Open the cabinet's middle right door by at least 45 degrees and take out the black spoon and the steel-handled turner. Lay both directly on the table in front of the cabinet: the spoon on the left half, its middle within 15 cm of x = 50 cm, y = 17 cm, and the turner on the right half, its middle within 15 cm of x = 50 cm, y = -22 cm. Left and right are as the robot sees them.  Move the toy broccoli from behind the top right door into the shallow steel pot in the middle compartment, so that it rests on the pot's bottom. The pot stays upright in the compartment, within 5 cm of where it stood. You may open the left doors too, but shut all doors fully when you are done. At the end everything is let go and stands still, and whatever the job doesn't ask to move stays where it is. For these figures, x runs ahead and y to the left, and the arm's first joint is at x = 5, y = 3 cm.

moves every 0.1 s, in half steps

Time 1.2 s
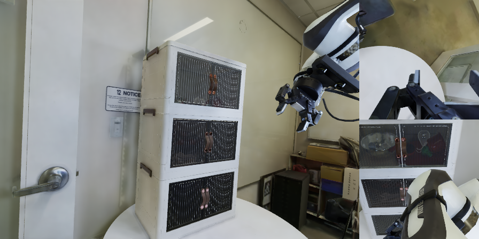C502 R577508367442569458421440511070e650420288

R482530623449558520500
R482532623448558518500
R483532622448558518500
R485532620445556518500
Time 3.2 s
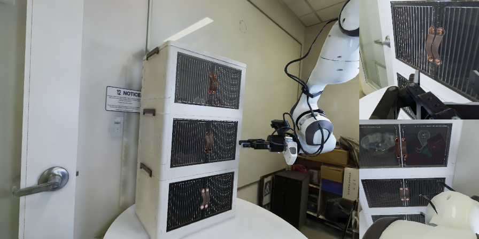C502 R569534438402511519519499598070e620438345

R501490510
R500494506
hold
hold
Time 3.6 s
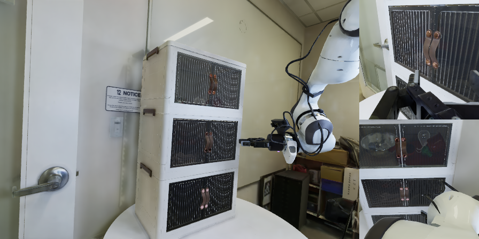C502 R569533439402509519519500598070e621438345

hold
hold
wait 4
R482502504497500486460
R463502509496498470460
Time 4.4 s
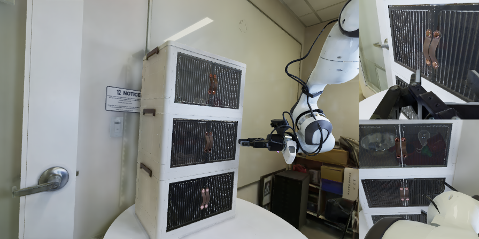C502 R569533440403511519520501598061e620438345

R445504513493496456460
R431498507491492446470
R429492506491492441481
R435492506493494439491
